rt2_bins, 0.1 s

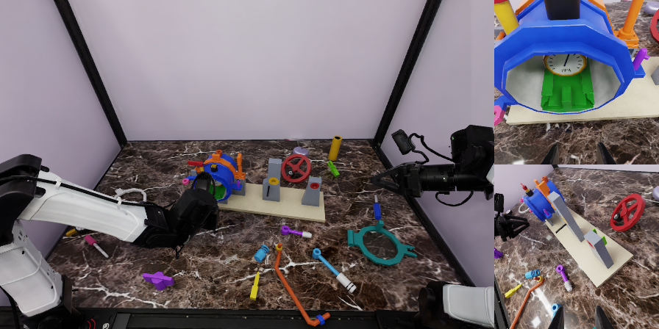R 262 -327 217, 46 76 -47, 67 -64 -38, 24. L 292 106 85, 85 -18 -50, -20 -98 1, 33. Camera -173 -25 634, 76 3 -65, 2 -100 -2

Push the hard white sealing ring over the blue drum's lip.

0 128 128 128 128 128 128 191 128 128 128 128 128 128 166
